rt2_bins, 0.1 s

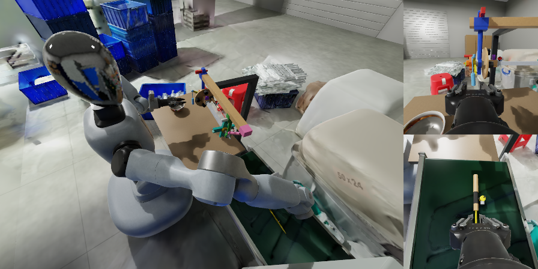R 482 -462 483, 12 39 -91, 99 -8 9, 18. L 419 292 588, 98 -14 -17, -14 -99 1, 33. Camera 75 -585 1304, 32 57 -76, 87 -49 0

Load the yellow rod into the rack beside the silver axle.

0 129 129 128 128 128 129 206 128 128 128 128 128 128 170
